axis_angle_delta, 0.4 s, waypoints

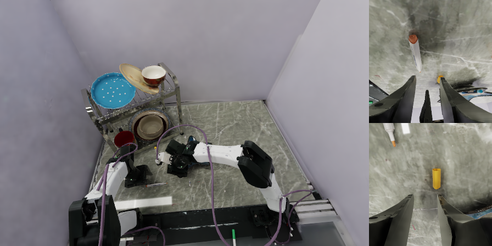R 224 109 44, 0 43 -90, 99 -10 -4, 37. L 197 260 62, 8 -16 -98, 100 5 7, 37. Camera -97 78 850, 63 -2 -78, -7 -100 -3

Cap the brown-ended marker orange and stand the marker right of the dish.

right position: 1.3 1.5 1.5; rotation: 0.82 -0.53 0.23 5.2; gripper: 3.8
left position: -1.8 -0.6 -0.8; rotation: -0.51 0.85 0.12 4.9; gripper: 3.6
